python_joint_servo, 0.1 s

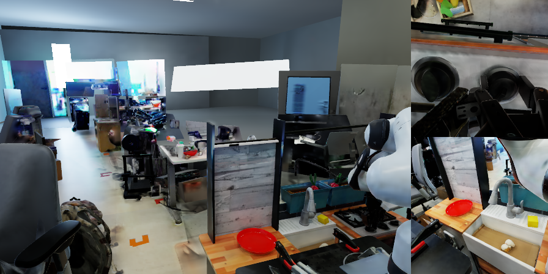R joints -42 68 -2 -77 2 144 -51, 510 -478 29, -1 0 -100, -13 99 0, 42. Camera -349 609 747, 94 -27 -23, -27 -96 0
arm.servo_j([-0.731, 1.187, -0.028, -1.336, 0.033, 2.522, -0.886])
arm.gripper.move(0.042)

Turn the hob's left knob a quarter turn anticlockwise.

arm.servo_j([-0.799, 1.192, 0.052, -1.328, -0.091, 2.519, -1.289])
arm.gripper.move(0.002)
